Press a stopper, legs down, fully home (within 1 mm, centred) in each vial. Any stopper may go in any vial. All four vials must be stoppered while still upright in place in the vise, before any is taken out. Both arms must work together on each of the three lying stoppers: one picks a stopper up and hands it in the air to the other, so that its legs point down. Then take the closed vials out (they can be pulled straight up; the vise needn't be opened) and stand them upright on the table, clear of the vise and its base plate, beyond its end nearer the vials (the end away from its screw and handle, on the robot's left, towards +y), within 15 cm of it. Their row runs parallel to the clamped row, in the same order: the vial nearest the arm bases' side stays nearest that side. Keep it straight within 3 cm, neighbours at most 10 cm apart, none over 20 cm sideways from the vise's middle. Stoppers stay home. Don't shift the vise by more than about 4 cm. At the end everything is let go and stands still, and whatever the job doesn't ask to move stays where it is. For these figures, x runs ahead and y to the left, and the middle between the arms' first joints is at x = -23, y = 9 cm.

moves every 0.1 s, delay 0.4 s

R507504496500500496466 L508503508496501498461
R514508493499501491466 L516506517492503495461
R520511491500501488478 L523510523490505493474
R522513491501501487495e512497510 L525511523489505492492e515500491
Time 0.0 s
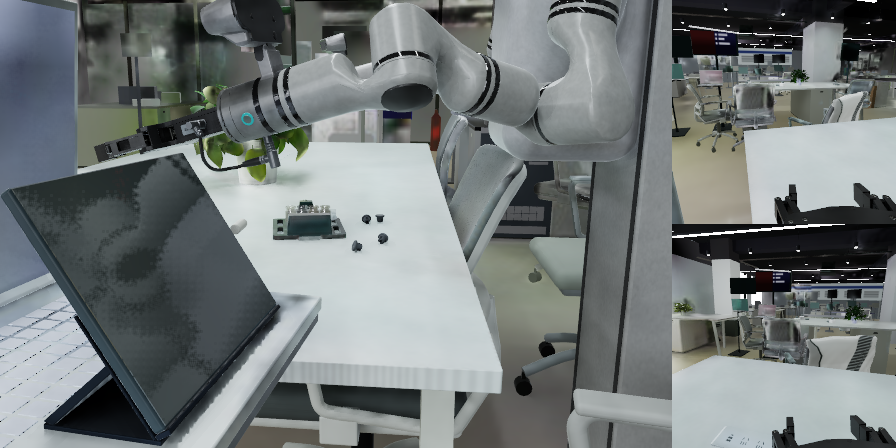C513 R457514589405525484482496598064e579507576 L442518428410527534535499594065e563508423

R519512492501500489500e511496512 L522510520491504493500e514498487
R520511494502500489500 L522510517489505494500
R522512492501501488500 L524511519489506493500
R519511491501501489500 L521509520491506494500
R520511492501501489500 L521509520491505494500e501496486
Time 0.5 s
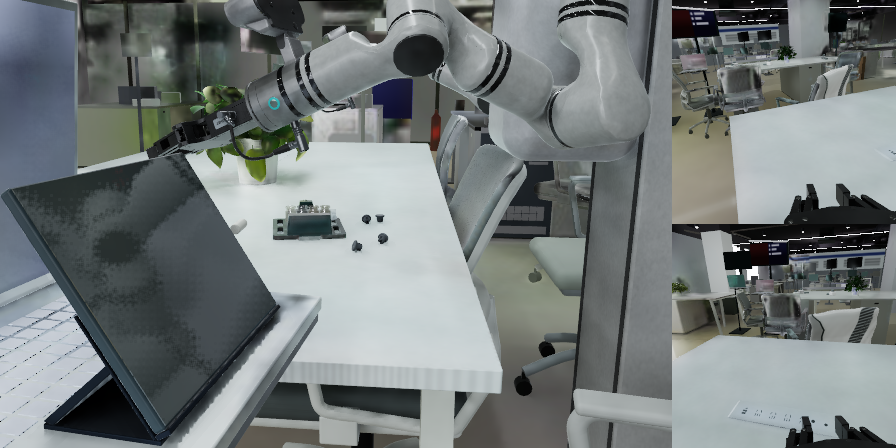C513 R465518584410541484484502599031e582506577 L451521439416540536542507590027e567508423

R521510491501501488500e498495511 L524510523490506493500e498494482
R518509491500501489500e496494511 L522509517490507494500
R518509492501501489500 L521508517491507493500
R520510490501501488500 L523508523491508493500
R518508490501501489500 L520506522492507494500e485494492
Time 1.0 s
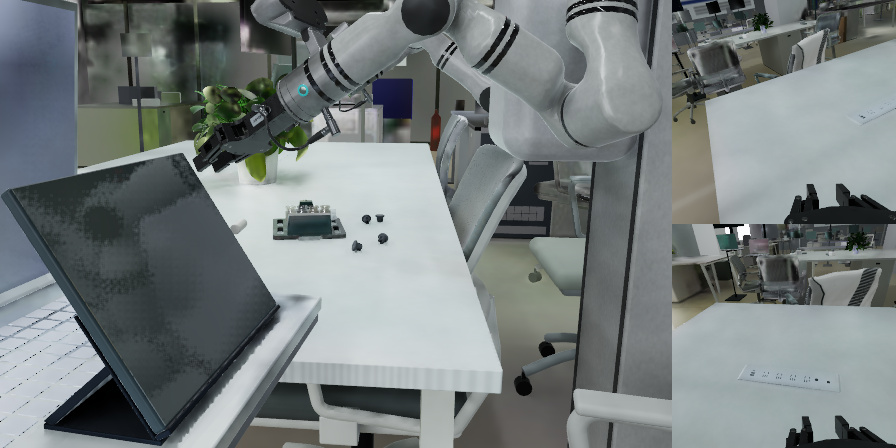C513 R475524580420559486487505599031e583505580 L463526450425556536552517584026e569508419

R518509492501501489500 L520507521492507494500e482493491
R520510490501501488500 L522507521490509494500
R518509491501501490500 L520506521492508494500
R518508491502501490500 L520506521493509494500
R521510490501502488500 L523508523493510493500e476493503
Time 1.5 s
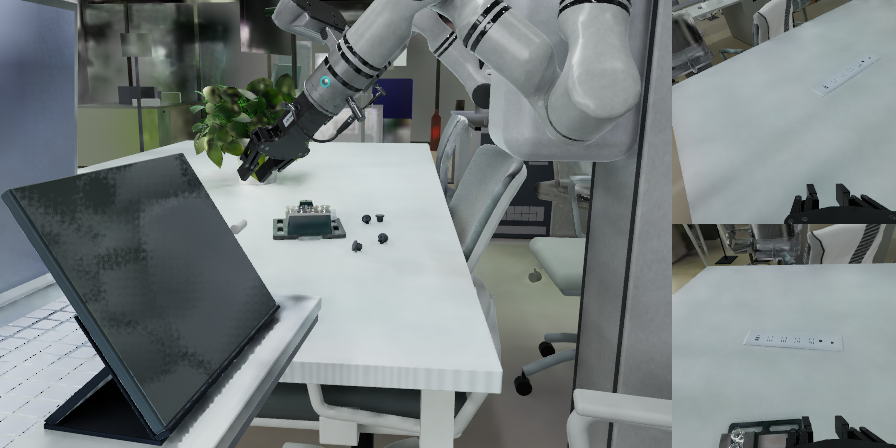C513 R486529575434574489492508599031e579503584 L474530461437570535564521574026e563506416

R517508490501501489500 L521506523494509494500e477492504
R517508491501502489500 L520506521494509494500
R520509491501502489500 L523508523494510493500
R519509491501501490500e489493505 L522506523494509494500
R519509490501502489500e488491507 L521506523495509494500
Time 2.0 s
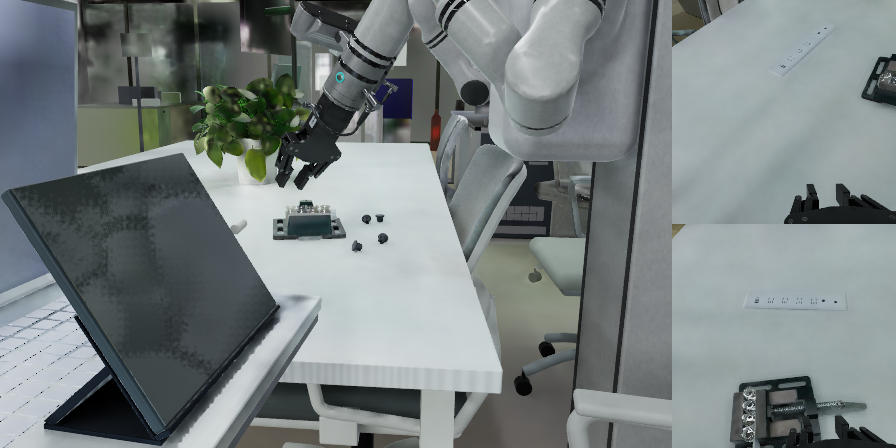C513 R496535570451587491497508600031e572501585 L486535472452581533578521559026e552503417

R520509491502502488500 L523507525495511493500e477489511
R518508491502501489500 L522507523496510493500e478487508
R518509489501501489500 L520506521496510494500
R519510489501502489500e489491506 L521507521496510493500
R518509490501502490500e491489509 L521506522496510493500
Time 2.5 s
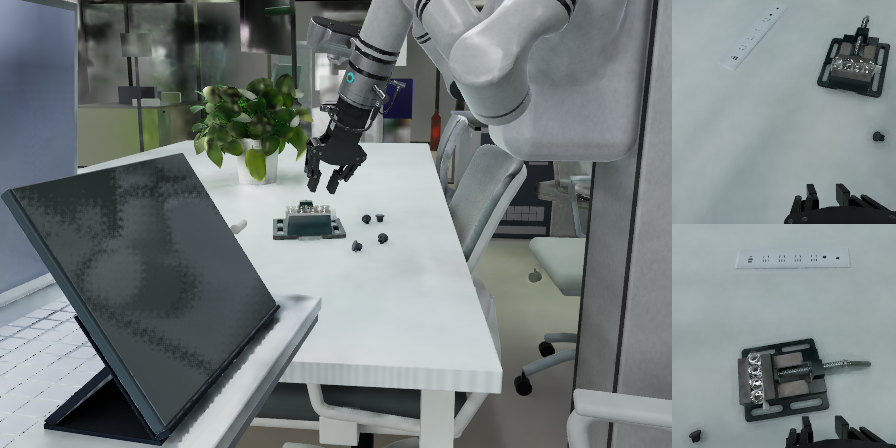C513 R506540566469595495503507600031e566498586 L497539484468589531588516544026e542500424

R509503497502500495500 L512503513498506496500e486489504
R507503497501500496500 L510502511499505497500e487488498
R510504496501501494500e494492506 L508503509498505498500
R510505495501501494500e494490509 L510502511499505498500
R505502498501500497500 L509502509500504497500
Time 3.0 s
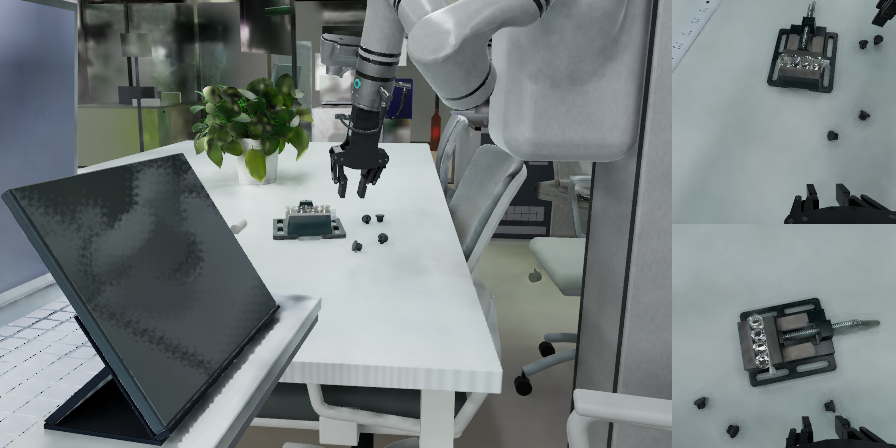C513 R516544561487599498508503600031e560495586 L508542494485594529596507528026e534496431

R505502498500500497500 L507502507499503497500e492492501
R505502497500500497500 L505501507499503498500e491491500
R505502496501500497500e495488511 L503501506500503499500
R505502496501500497500e495485514 L504501505500502499500
R503501500501500498500 L506501505499503499500
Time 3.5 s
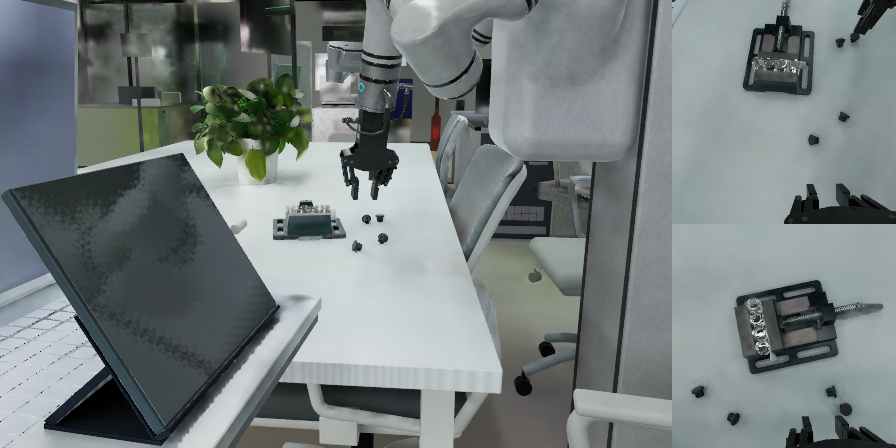C513 R520546560495600499510501600031e557492588 L513544499492596528598503520026e531493433

R503501500 L505501505
R502501499e499493506 L502501502e495494498
Re499493506 Le495495497
L498499499
hold
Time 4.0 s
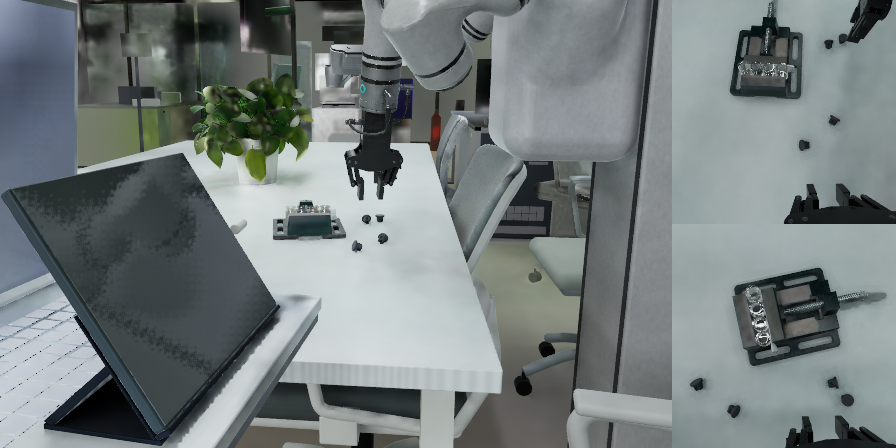C513 R522547558499600501511500599031e556489590 L515544501495596527599501516026e528491434

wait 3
R500500500500510500495
R500500500500521500500
R500500500499531500500
R501501499499537499500e500498502
R502501500500539499500e499496504
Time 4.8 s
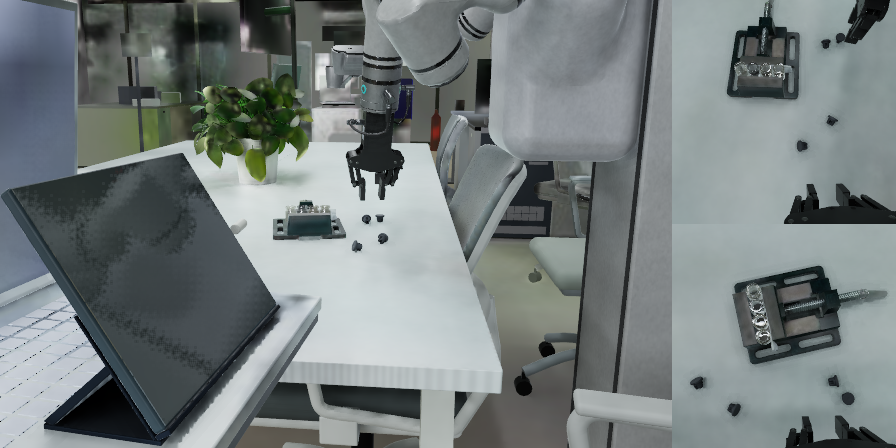C513 R522547558500600501514500599030e555488592 L515545502495596527599500515026e527489434

R500499501500538500500 Le496494496
R499500501500538500500 L505498513501503499500e493492506
R501501499500538500500 L508495526502507500500
R499513504500526500500e506500505 L513493535503509500500
R495524509499513499500e510496513 L515493535503509500500
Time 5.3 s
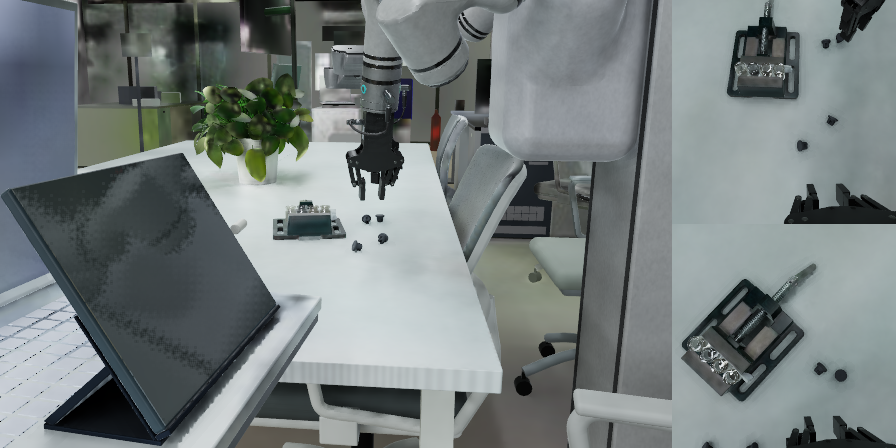C513 R522547558500600500570500571026e556488591 L516545502495596527599500516026e527489434

R494524514500510499500 L514494532502509500500
R496517510501508500500 L510496524502507499500e491486514
R497516507500506500500 L508498519502505499500e492487508
R497516506500506500500 L504501515501504501500
R498514506500506500500 L505502515501504501500
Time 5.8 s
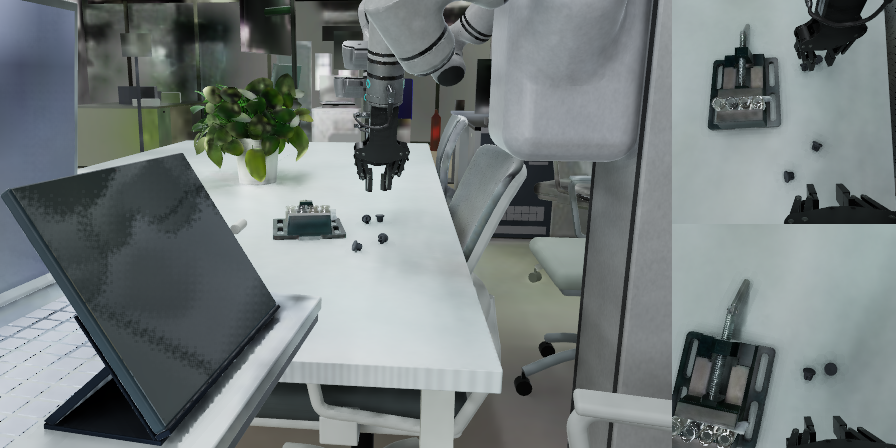C513 R520553560500600500595500530026e558490590 L520542515499595530600500504026e524486442

R499511504499504499500e503499503 L506501513501504500500
R499510504500504499500e502499503 L505501510501503500500e494490503
R499508504500503500500 L504501508e493488501
R498507503500502500500 L501500507501502500500
R499507503500503500500 L501500507
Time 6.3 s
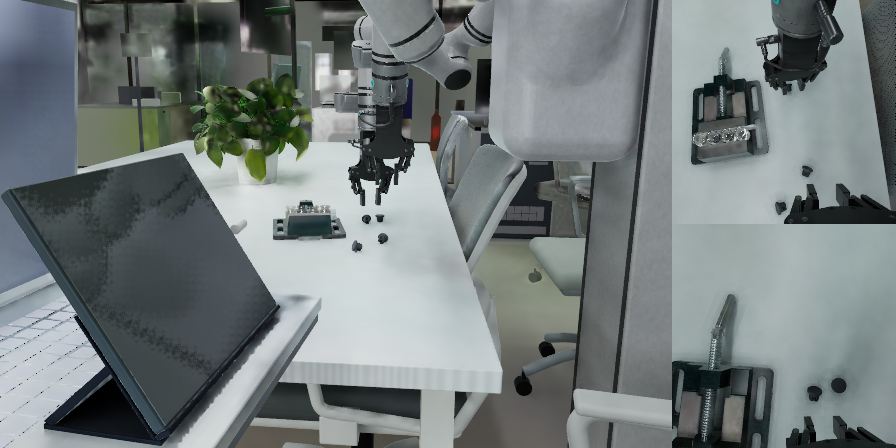C513 R518560564500600500598500520026e561492591 L523542524502595533600500495026e522482448

R499507503500503500500 L503501507500502500500
R500506502 L504501506
R501503501 L503501504e496493500
R501502500 Le495493497
hold
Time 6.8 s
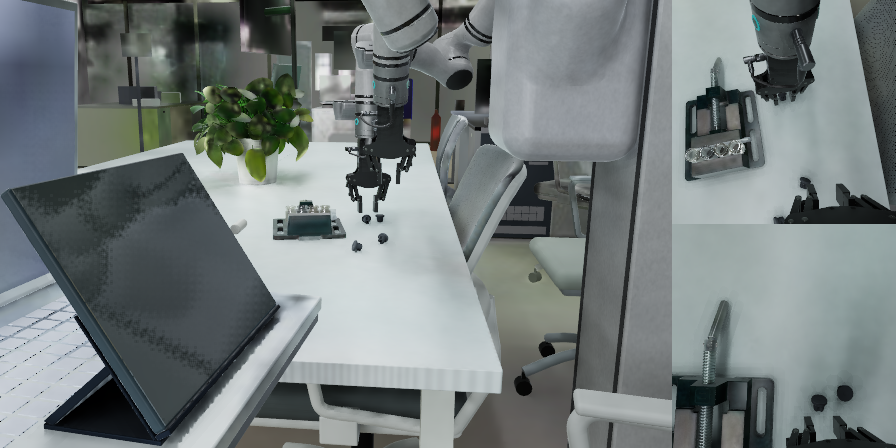C513 R517564565500600500599500515026e561492591 L524542527503594534600500491026e521479449

hold
hold
hold
hold
hold
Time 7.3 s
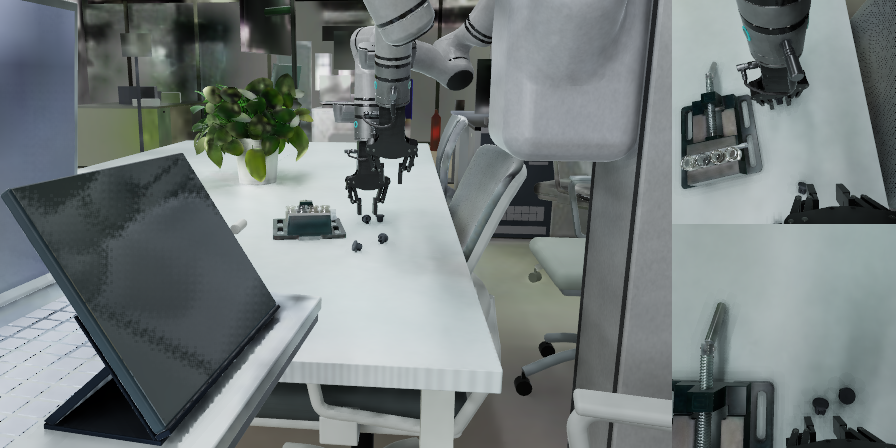C513 R517565566500600500599500514026e562492591 L525542529503594534599500489026e520478450

R501503500
R501506500
R501504500
R500504500
R500506500
R500505500
R500505500
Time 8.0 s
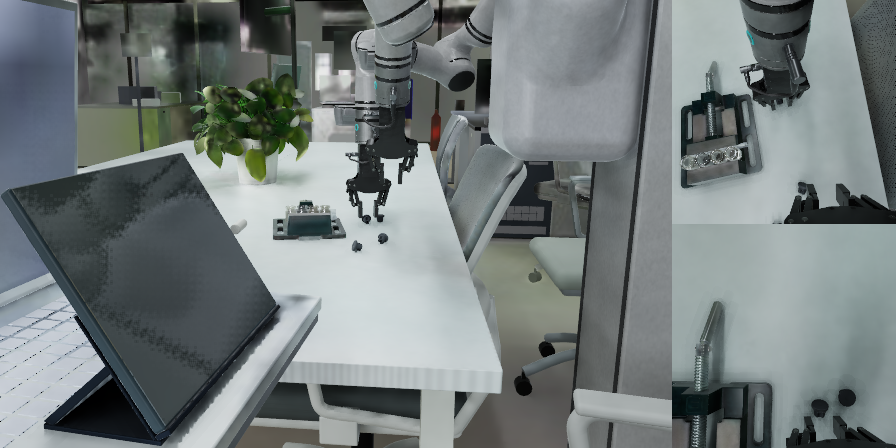C513 R517566566500600500599500514026e562493591 L525542529503594534599500490026e520477450

R500506500
R501505500
R500505500
R500506500
R500505500
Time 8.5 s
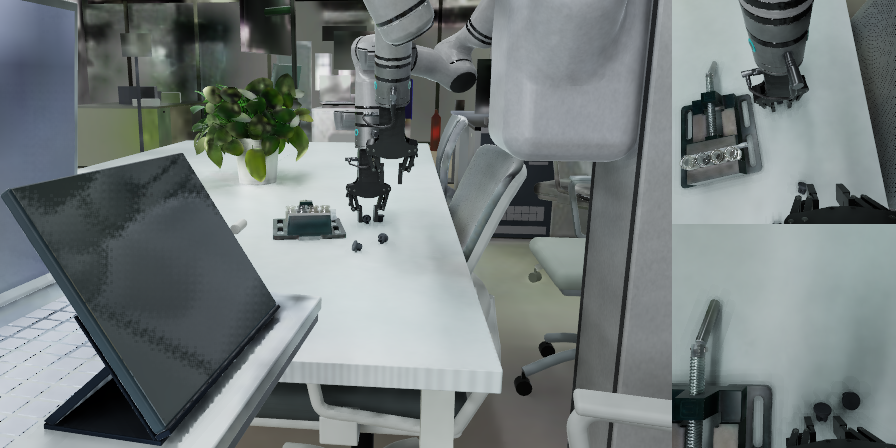C513 R517569566500600500599500514026e563494590 L525542529503594534599500490026e520477450

R500502500
R500500500
hold
R500499500
R500498500
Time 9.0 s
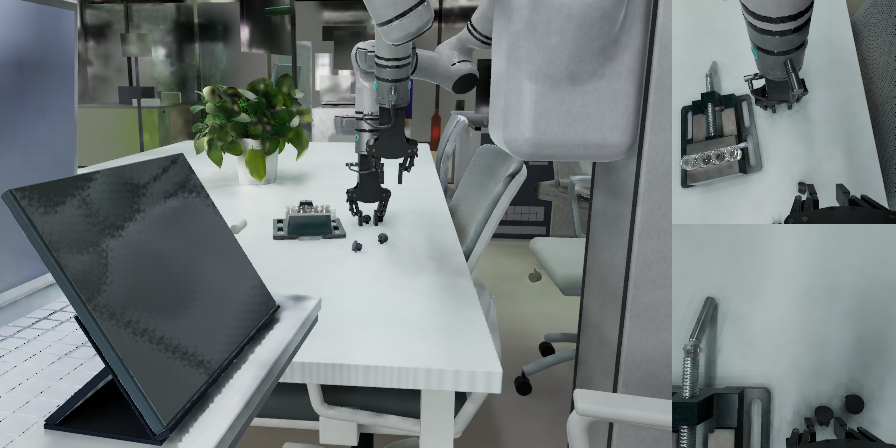C513 R517571566500600500599500514026e564494590 L525542529503594534599500490026e520477450

hold
R500499500500500500474 L500500500501500500504
R500499500500500500474
R500499500500500500486
R500499500500500500491
R500499500500500500491
R500500500500500500491
hold
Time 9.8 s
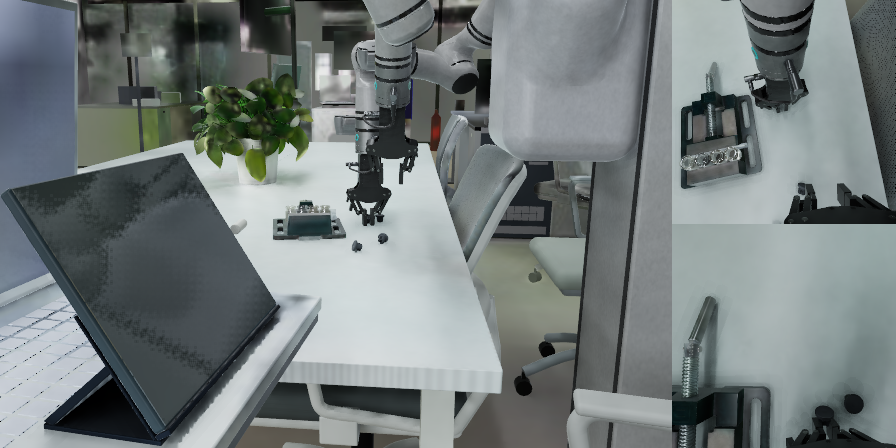C513 R517571566500600500599500514010e564494590 L525542529503594534599500490029e520477450

hold
R500499500
R500498500
R500493500
R499488500 Le496492499
R499486500 Le495491499
R499486500 L499498500
R500492500500487500491
R499497500500474500491
R499500501500463500491
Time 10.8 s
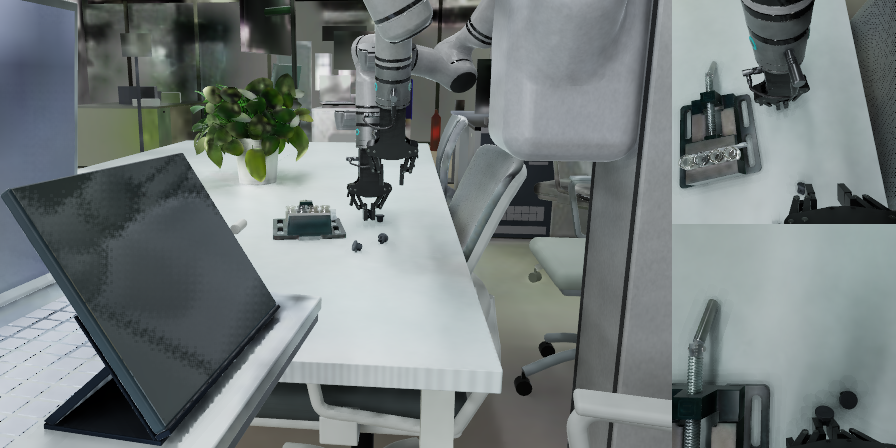C513 R518568566500600500599500514010e563493591 L525543529503594534599500490030e519477449

R499500501500454501491
R499499501500452501491 Le496492500
R499499501500453500491 Le496492500
R498499501501453501491e496491505
R499499501501452501491e497492505
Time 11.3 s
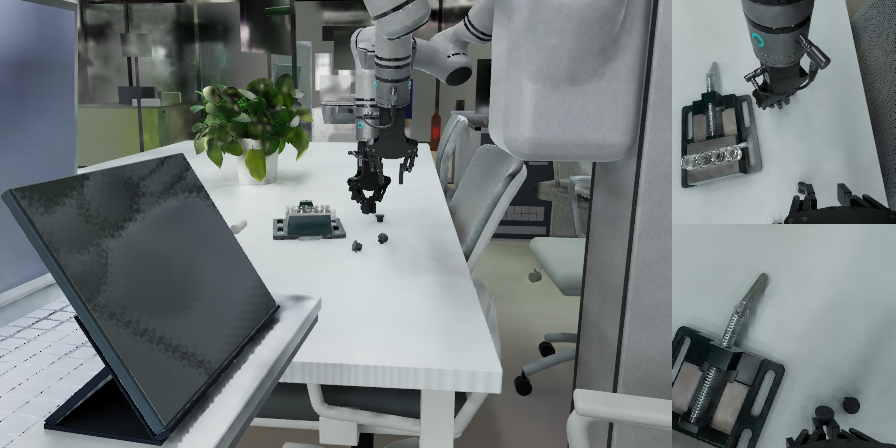C513 R518565566500600500583500556010e561489594 L525542529503594534599500490030e519476449

R499500500500453500491
R499500501500453500491
R499499501500453500491
R499499501500453500491
R498499501500452501491
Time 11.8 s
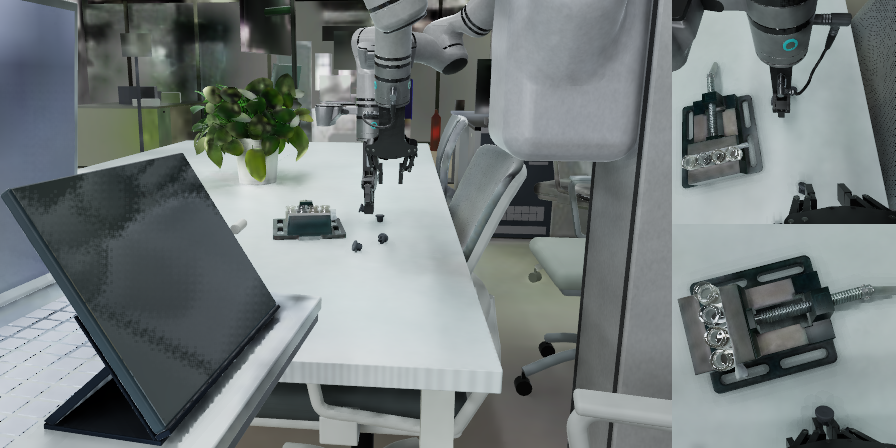C513 R518565566500600500505500600010e559483598 L525542529503594534599500490030e518474449

R499500501500453501491 Le497494500
R501499497496472501491 Le497493500
R503497493492491501491
R507497490487496502491e525504511
R509496487484495503491e531505512
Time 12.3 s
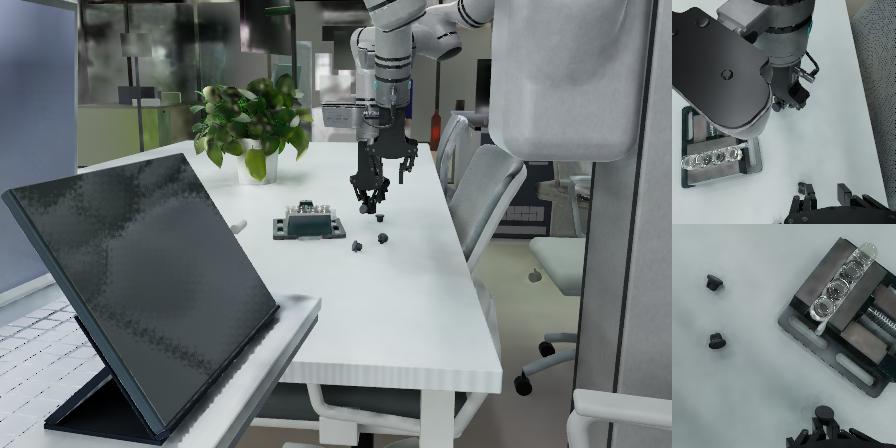C513 R518565566500600500423500564010e557477601 L526542529503594534599500490030e518474449

R511497488483496502491
R510497487483496502491
R510497488483496503491
R510496487483496504491
R510496487483497504491
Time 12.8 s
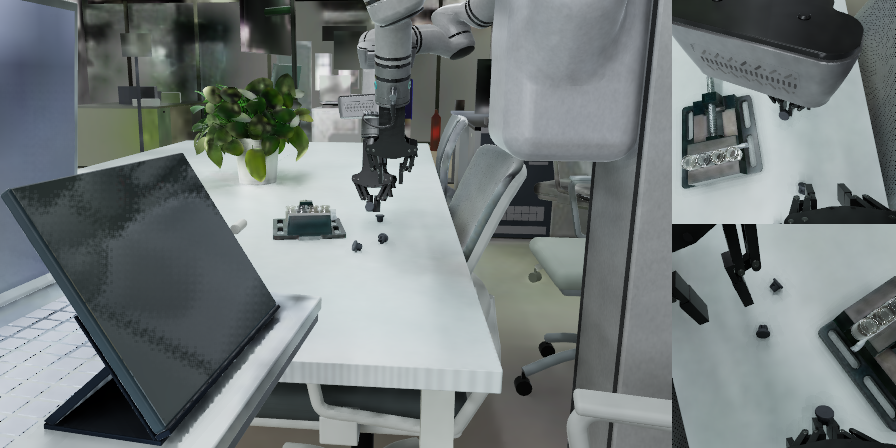C513 R520563560497598479410507544010e566476606 L525542529503594534599500490030e517472449

R510496486483497504491
R510497485483497504491
R510496484483496504491
R510496484482496504491
R509495483482497504491
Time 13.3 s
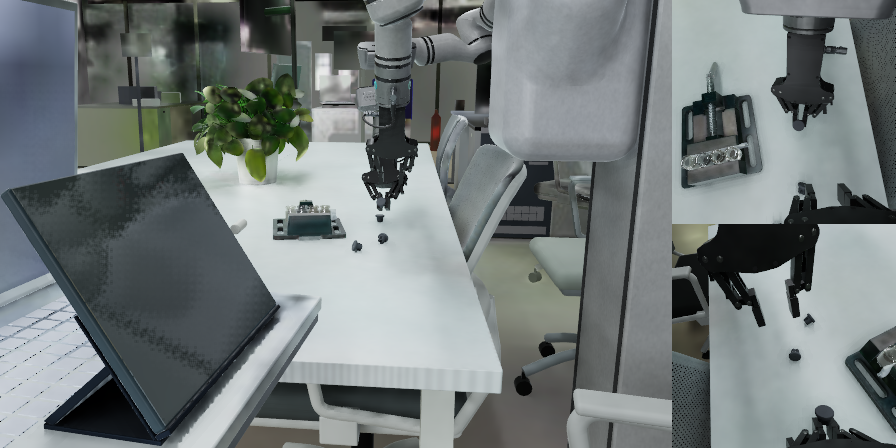C513 R525561553494586450405511530010e578479608 L525542529503594534599500490030e517472449

R510495483483497505491
R510495483482497506491 Le498495501
R509496485484498505491 L507500509e500495511
R507496487487499503491 L513500517
R505496489490499503491 L517500519
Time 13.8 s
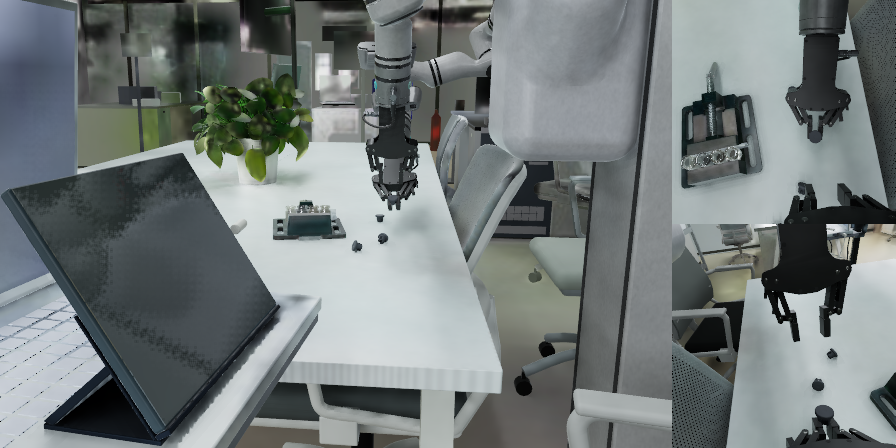C513 R529558546492566426402509518010e584486604 L525542529503594534599500490030e517472449

R502497492493499502491 L511500512
R502497493494499502491 L508503509
R502497494494499503491 L506505508
R502498494494499502491 L507505507e500494508
R501498494495499502491 L506505506e499492507
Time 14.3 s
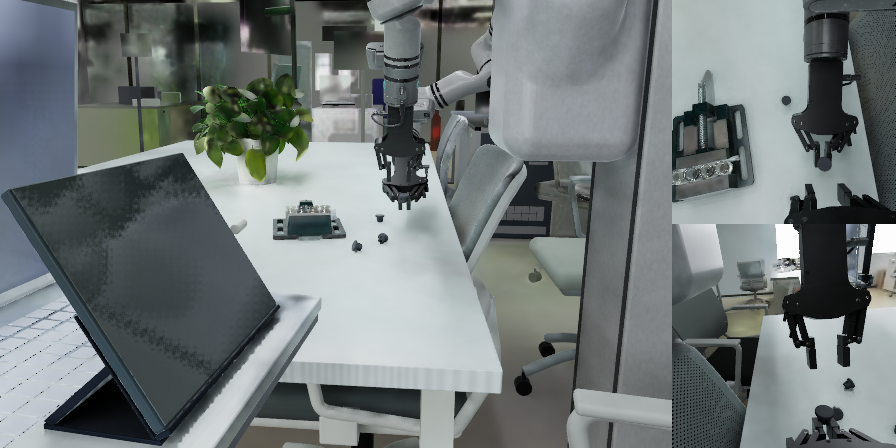C513 R533557541491547412401504513010e584492599 L530542534503594534600500490030e518471454

R501497494496499502491 L504503506
R501498495496500501491 L504503505
R501498496496500501491 L505504505
R502498496496499501491 L505504505
R500498497 L503502503e499494504
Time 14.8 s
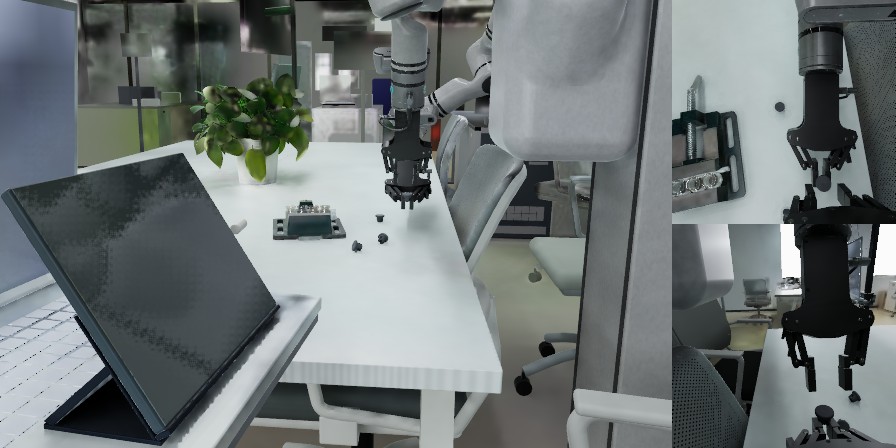C513 R534556538490538408401501511010e581494596 L533544538503594534599500490030e518469458

R499499497 Le498493502
R499499498
hold
hold
hold
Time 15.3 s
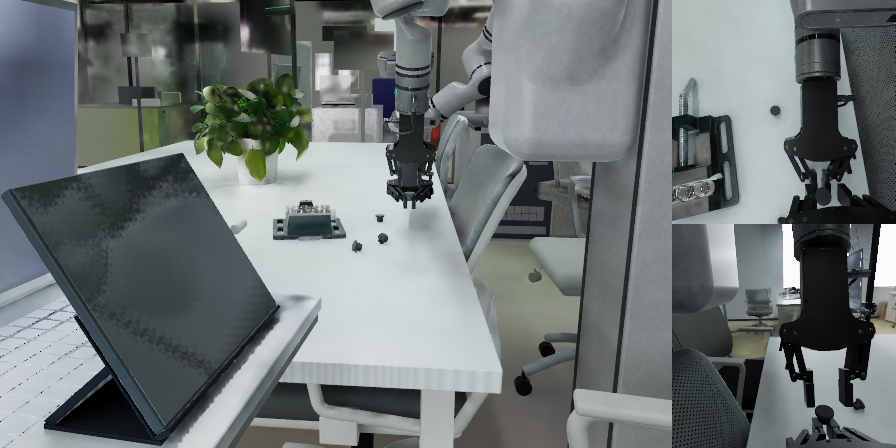C513 R535555537490534406401501510010e579495595 L535546540504594534599500490030e519469461

L500503499
L501506498
L501507499
L502507500
L502505500e499495501
L501505499e498493501
L499505500
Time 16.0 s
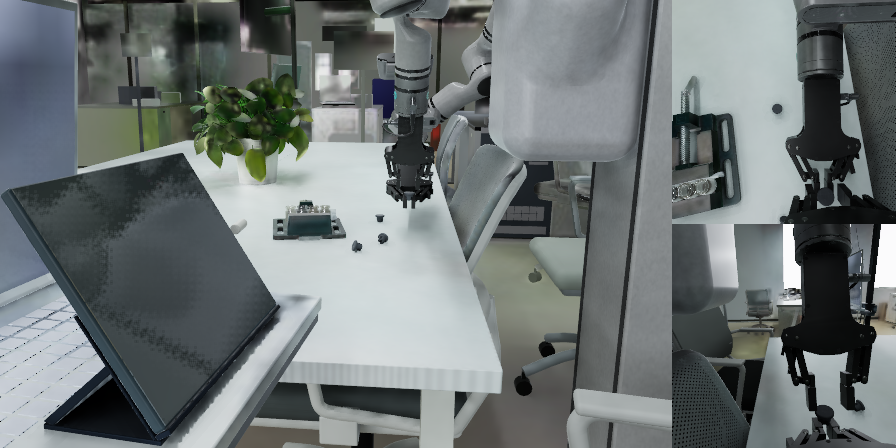C513 R535555537490533406401500510010e579495595 L534547539503594534599501490030e519468460

L499504500
hold
hold
hold
hold
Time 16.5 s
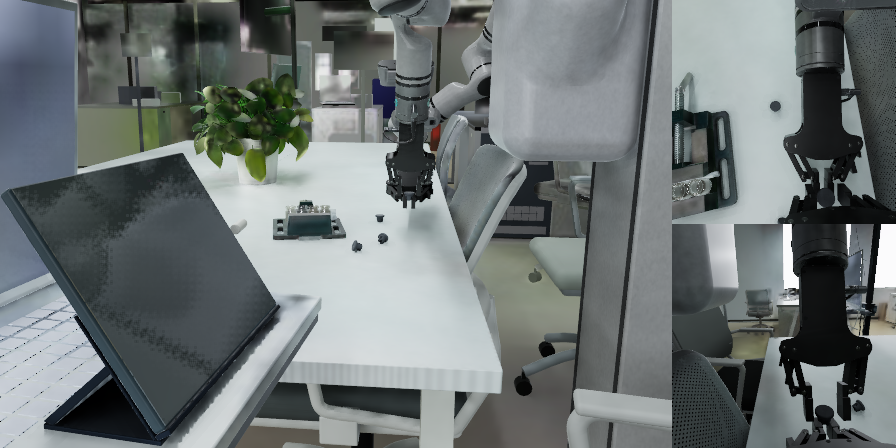C513 R535555537490533406401500510010e579495595 L535550539503594534599500490030e518468460

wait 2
L500500500500500499494
L500500500500500499494
L501500501500500500488
L500499501500500500488
L501499500500500500488
L500500500500500500490
L500500500500500500494
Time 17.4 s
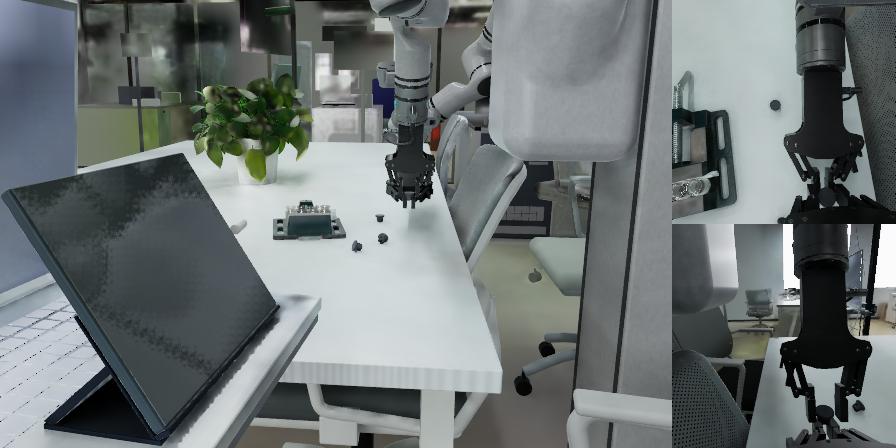C513 R535555537490533406401500510010e579495595 L535550539504594534599500490023e518468460

L500500500500500500494
L500500500500500500494
L500500500500500500504
hold
hold
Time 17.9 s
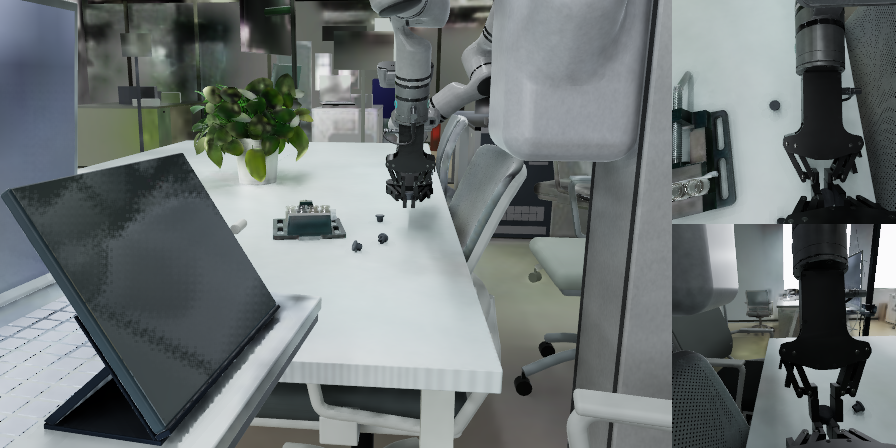C513 R534555537490533406401500510010e579495595 L535550539504594534599500490017e519468460

R501501500500500500517
R500501500500500500517
R500500500500500500513
hold
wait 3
R501498507 L500498500
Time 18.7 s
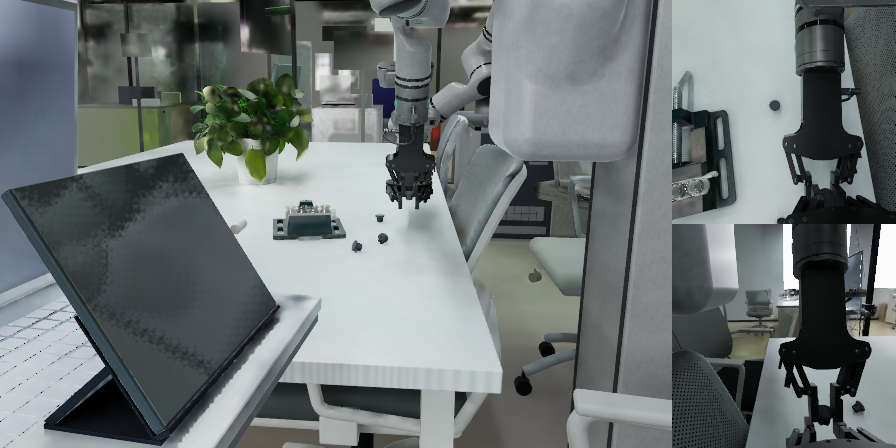C513 R534555537490533406401500510026e579495595 L535550539504594534599500490017e519468460

R502496514 L500496500
R501495516505500500500 L495493501499496500500
R499494514510500500500 L491491500498491500500
R500497520515501499500 L482494502497485500500
R499500525519501499500 L474498503497482500500e501488510
R498501527520500499500 L473500503497482500500e501489510
R497502527520500499500 L473500504498482501500
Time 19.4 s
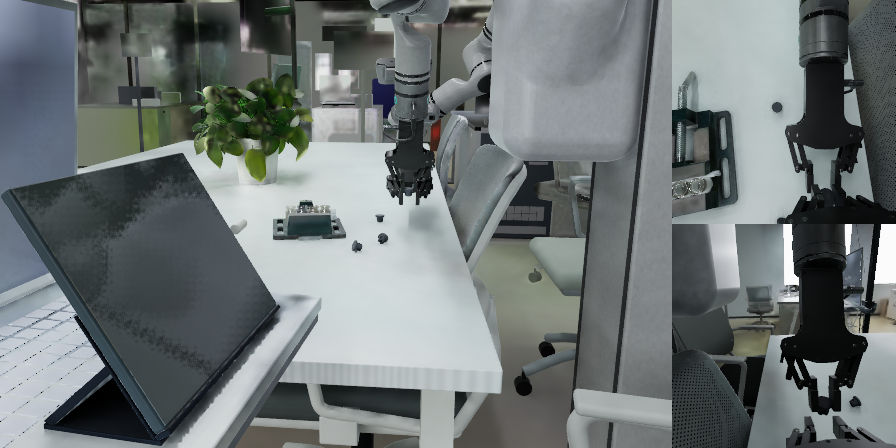C513 R535553541491537408400501510026e580493597 L534548540503594534600499494017e518467461

R496502527520500499500 L474500504499481501500
R497502527520499499500 L475501503499482501500
R497503526520499498500 L474501503499482501500
R496502526520499498500 L474501503499481501500
R494501526520499499500 L475501504500481501500
